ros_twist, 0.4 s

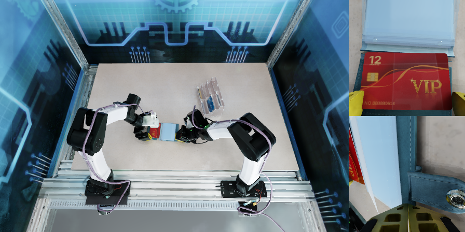R 246 -6 12, 7 69 -72, -6 -72 -70, 0. L 292 133 21, -1 -53 -85, -100 3 0, 84. Camera -159 -6 953, 50 1 -87, 1 -100 -1

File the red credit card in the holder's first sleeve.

right_twist: {linear: {x: 0.000, y: 0.000, z: 0.000}, angular: {x: 0.00, y: 0.00, z: 0.00}}
right_gripper: {position: 0.000}
left_twist: {linear: {x: 0.009, y: -0.043, z: 0.054}, angular: {x: 0.10, y: 0.00, z: -0.09}}
left_gripper: {position: 0.074}
